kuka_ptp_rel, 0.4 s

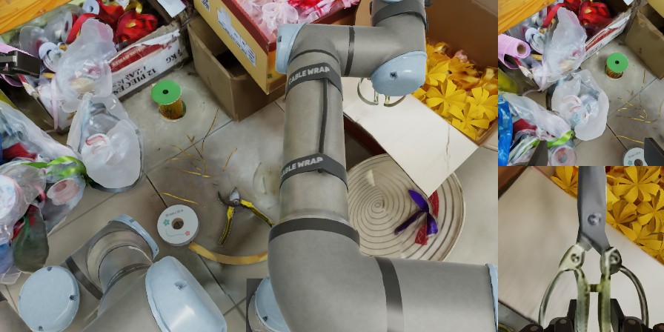R joints -95 -81 -109 -71 80 5, 445 -440 467, 15 -20 -97, -21 -96 17, 35. L joints -45 -54 -111 -86 71 42, 372 280 596, 45 -1 -89, -1 -100 1, 88. Camera -118 -168 1198, 44 2 -90, 1 -100 -2

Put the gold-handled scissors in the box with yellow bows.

R: PTP_REL {A1 -10.29, A2 -15.91, A3 15.70, A4 -2.60, A5 3.51, A6 5.67}
R: GRIP(0.0)
